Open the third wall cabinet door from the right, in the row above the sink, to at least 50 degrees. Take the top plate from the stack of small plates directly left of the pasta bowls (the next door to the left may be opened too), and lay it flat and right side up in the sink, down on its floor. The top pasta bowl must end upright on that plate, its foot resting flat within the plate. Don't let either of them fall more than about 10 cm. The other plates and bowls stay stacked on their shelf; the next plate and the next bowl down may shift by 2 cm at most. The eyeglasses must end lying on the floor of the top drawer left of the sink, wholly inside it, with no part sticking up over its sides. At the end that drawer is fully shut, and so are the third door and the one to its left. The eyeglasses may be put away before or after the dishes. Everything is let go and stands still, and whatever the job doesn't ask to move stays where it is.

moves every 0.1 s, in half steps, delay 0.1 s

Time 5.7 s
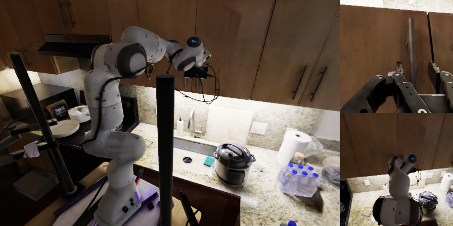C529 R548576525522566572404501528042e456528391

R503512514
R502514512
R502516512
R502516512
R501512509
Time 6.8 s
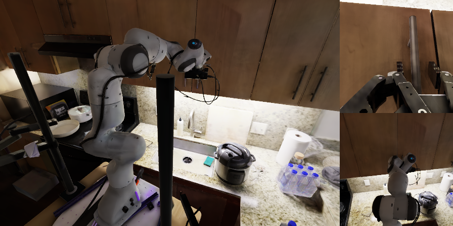C529 R548579529521567571404501527042e457529395

hold
hold
hold
hold
R503500499500500500460
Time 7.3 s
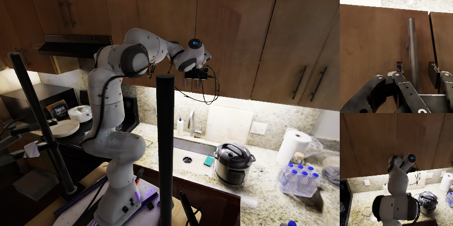C529 R548579529520567571404501527042e457529395

R503500499500500500460
R503500499500500500461
R503500499500500500470
R502500501500500500479
R497500501500500500486
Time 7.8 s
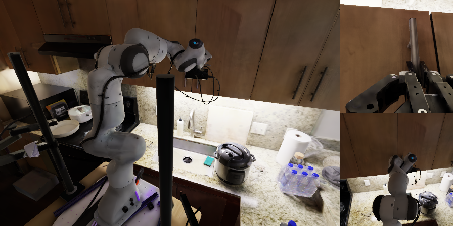C529 R549579528520567571404500527014e457529395

R497500501500500500486
R497500501500500500486
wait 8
R493500482500496500490
R490500461502494501490
R485500433502490501490
R480500403500486500490
R479500400500488500490
R484500385502488501490
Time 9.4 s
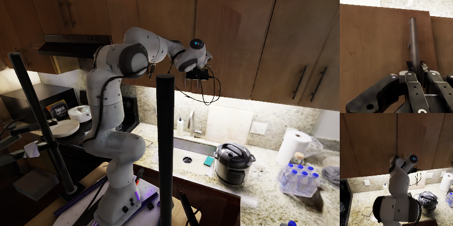C529 R547579523517568572402501522014e457528390

R486500375502488501490
R489500372501490503490
R496500366503490503490
R500500363503490503490
R505500365504490502490
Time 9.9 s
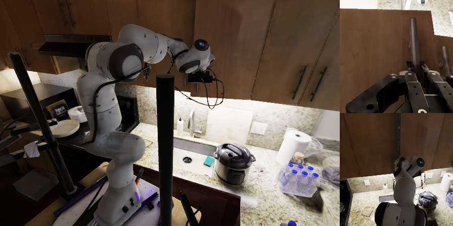C529 R546579509511568573401501514014e455527379

R511500366502492501490
R518500366502492501490
R522500370502492501490
R529500371502492501490
R536500370503492499490
